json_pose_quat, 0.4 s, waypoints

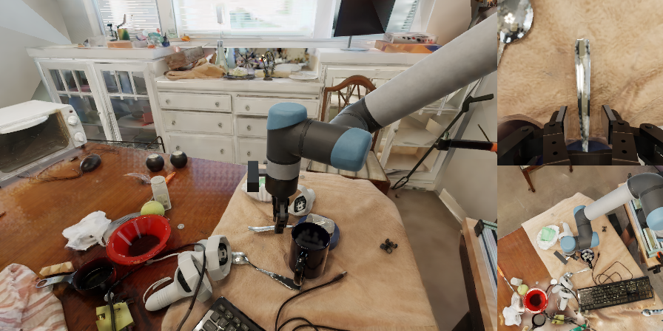R 560 106 56, 0 0 -100, 51 -86 0, 34. Camera 383 529 502, 45 -72 -52, -85 -53 -1
{"arm": {"position": [0.560, 0.106, 0.056], "rotation": [0.000, 0.964, 0.266, -0.001], "gripper": 0.034}}

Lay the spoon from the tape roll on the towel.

{"arm": {"position": [0.559, 0.106, 0.050], "rotation": [-0.001, 0.964, 0.266, -0.003], "gripper": 0.000}}
